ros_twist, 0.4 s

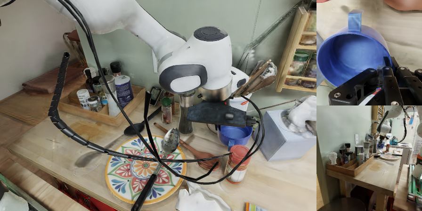R 526 -458 86, 25 -9 -96, -10 99 -12, 6. Camera 35 -540 528, 68 44 -58, 49 -87 -8

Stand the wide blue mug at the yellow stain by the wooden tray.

twist: {linear: {x: -0.002, y: -0.003, z: -0.005}, angular: {x: -0.01, y: 0.00, z: -0.01}}
gripper: {position: 0.000}
